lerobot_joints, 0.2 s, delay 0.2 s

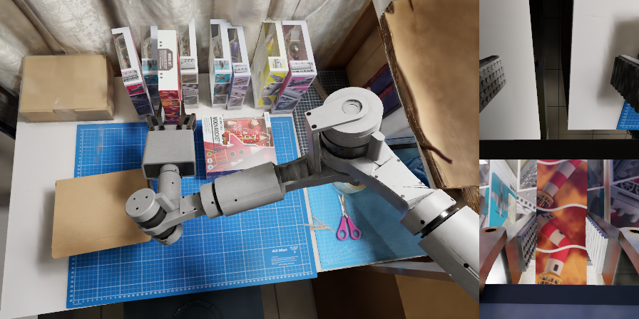R joints -14 105 2 -70 12 90 -69, 557 -3 141, 89 -3 -46, 3 100 -1, 37. L joints 43 92 -99 -107 -22 149 -29, 377 432 159, -1 -1 -100, 1 -100 1, 81. Camera 234 -42 775, 28 -16 -95, -12 -98 13
{"right_j1.pos": -14.4, "right_j2.pos": 104.9, "right_j3.pos": 1.7, "right_j4.pos": -69.7, "right_j5.pos": 11.7, "right_j6.pos": 90.3, "right_j7.pos": -69.2, "right_grip.pos": 46, "left_j1.pos": 42.8, "left_j2.pos": 92.1, "left_j3.pos": -99.0, "left_j4.pos": -107.0, "left_j5.pos": -22.2, "left_j6.pos": 149.3, "left_j7.pos": -28.9, "left_grip.pos": 100}

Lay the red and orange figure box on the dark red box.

{"right_j1.pos": -14.0, "right_j2.pos": 107.2, "right_j3.pos": 2.7, "right_j4.pos": -85.0, "right_j5.pos": 12.7, "right_j6.pos": 106.9, "right_j7.pos": -65.4, "right_grip.pos": 41, "left_j1.pos": 42.8, "left_j2.pos": 92.1, "left_j3.pos": -99.0, "left_j4.pos": -107.0, "left_j5.pos": -22.2, "left_j6.pos": 149.3, "left_j7.pos": -28.9, "left_grip.pos": 100}
